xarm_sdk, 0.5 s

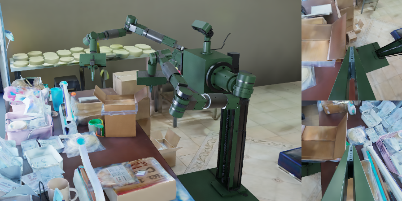R 600 -253 304, 18 62 -76, 96 -28 0, 0. L 332 1 281, -19 -61 -77, -96 29 1, 0. Camera 946 1676 868, -32 -88 -34, -94 34 0
right.set_servo_cartesian([600.0, -252.9, 303.7, 179.8, -40.4, 74.1])
right.set_gripper_position(0)
left.set_servo_cartesian([332.1, 1.3, 281.3, 179.4, -39.8, -106.3])
left.set_gripper_position(0)

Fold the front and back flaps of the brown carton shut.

right.set_servo_cartesian([605.3, -258.1, 275.7, 179.5, -40.2, 74.5])
left.set_servo_cartesian([330.0, 6.2, 256.2, 180.7, -39.6, -107.1])
